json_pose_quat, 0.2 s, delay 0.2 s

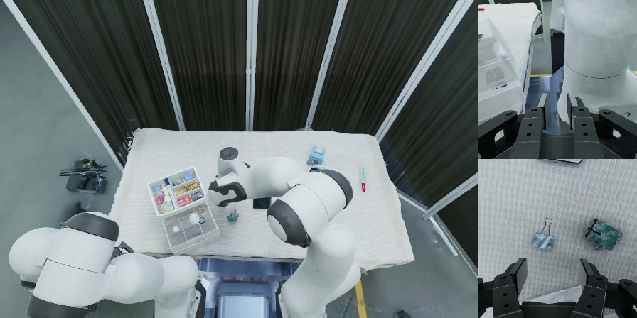R 409 59 114, 0 5 -100, -99 -13 -1, 52. L 77 380 189, -7 -89 -46, -100 8 0, 20. Camera -161 -24 1243, 56 3 -83, 3 -100 -2
{"right": {"position": [0.409, 0.059, 0.114], "rotation": [0.021, -0.751, 0.660, 0.015], "gripper": 0.052}, "left": {"position": [0.077, 0.380, 0.189], "rotation": [0.382, 0.580, -0.626, 0.354], "gripper": 0.020}}

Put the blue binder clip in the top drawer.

{"right": {"position": [0.426, 0.067, 0.092], "rotation": [0.005, -0.687, 0.727, 0.006]}, "left": {"rotation": [0.382, 0.580, -0.627, 0.355]}}
